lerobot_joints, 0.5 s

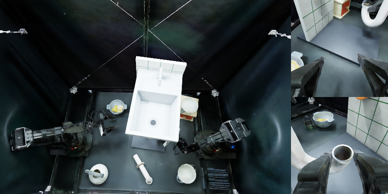R joints 18 -6 56 79 -63 -40, 77 -110 162, 68 68 -26, 71 -71 0, 35. L joints 24 -43 72 32 -11 -37, 104 185 177, 28 -89 -37, -93 -34 13, 60. Camera -219 2 1236, 44 -1 -90, 2 -100 2
{"right_j1.pos": 18.1, "right_j2.pos": -6.0, "right_j3.pos": 55.6, "right_j4.pos": 79.1, "right_j5.pos": -62.5, "right_j6.pos": -40.4, "right_grip.pos": 58, "left_j1.pos": 24.0, "left_j2.pos": -42.8, "left_j3.pos": 71.7, "left_j4.pos": 32.0, "left_j5.pos": -10.6, "left_j6.pos": -36.9, "left_grip.pos": 100}

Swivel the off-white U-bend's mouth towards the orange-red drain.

{"right_j1.pos": 2.8, "right_j2.pos": -10.0, "right_j3.pos": 60.7, "right_j4.pos": 48.7, "right_j5.pos": -46.0, "right_j6.pos": -29.1, "right_grip.pos": 51, "left_j1.pos": 24.0, "left_j2.pos": -42.8, "left_j3.pos": 71.7, "left_j4.pos": 32.0, "left_j5.pos": -10.6, "left_j6.pos": -36.9, "left_grip.pos": 100}
